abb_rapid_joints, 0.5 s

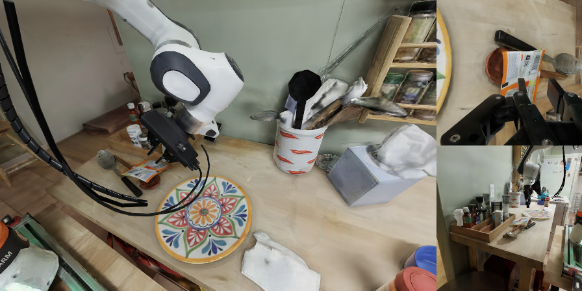R joints -8 12 -25 -129 30 98 -57, 363 -103 125, -27 67 -70, 2 73 69, 30. Camera 110 -494 448, 68 44 -59, 49 -87 -8
MoveAbsJ [-8.1,12.5,-24.6,-128.8,30.3,98.4,-56.8], vmax, fine, tool0;
g_MoveTo 30.4;

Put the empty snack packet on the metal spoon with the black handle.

MoveAbsJ [-12.2,24.5,-24.0,-121.2,35.1,91.7,-67.1], vmax, fine, tool0;
g_MoveTo 30.6;
